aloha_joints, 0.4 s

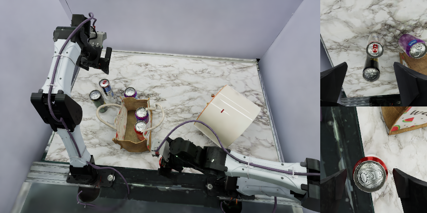R joints 75 64 38 -20 -4 -6, 71 -18 108, 10 68 -72, 99 -15 0, 89. L joints 3 115 125 -75 5 9, 434 321 225, 41 -6 -91, -13 -99 0, 90. Camera -83 5 855, 48 2 -88, 8 -100 2
[0.055, 2.008, 2.180, -1.313, 0.079, 0.155, 1.00, 1.301, 1.117, 0.666, -0.353, -0.072, -0.098, 0.99]

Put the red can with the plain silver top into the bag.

[0.055, 2.008, 2.180, -1.313, 0.079, 0.155, 1.00, 1.296, 1.132, 0.638, -0.323, -0.073, -0.103, 1.00]
